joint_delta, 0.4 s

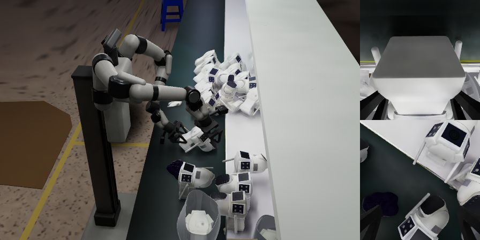R joints -89 58 -82 -94 82 49 -12, 474 -214 300, 35 23 -91, 58 -82 2, 89. L joints -51 37 -116 -111 -114 36 -76, 329 52 74, 81 4 -59, -3 100 1, 71. Camera 477 -1533 1278, -9 82 -56, 99 11 0

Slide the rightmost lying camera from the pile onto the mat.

R500500500500500500500501 L497499499499501500498519
